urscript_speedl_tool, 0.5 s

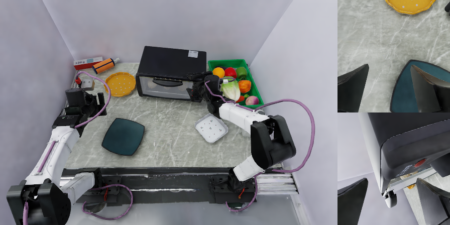R 119 660 575, -25 38 89, 12 93 -36, 81. L -321 683 434, -7 59 80, 100 0 8, 71. Camera 855, 2 86 51, 100 -2 0

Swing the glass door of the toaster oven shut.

speedl(in_tool([0.001, -0.003, 0.000, 0.00, 0.00, 0.00]), a=5) # right
rq_move(17) # right
speedl(in_tool([0.000, 0.000, 0.000, 0.00, 0.00, 0.00]), a=5) # left
rq_move(47) # left
